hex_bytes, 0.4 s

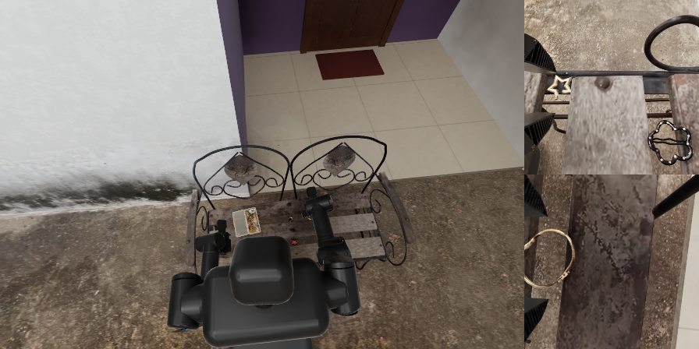R 266 1458 463, -3 99 12, 98 0 22, 80. L -295 1444 260, -38 92 2, 92 38 7, 44. Camera 1477, -2 89 45, 100 2 0

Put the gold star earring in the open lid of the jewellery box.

80080080080080080024A7F27DB98B78C7E6833835
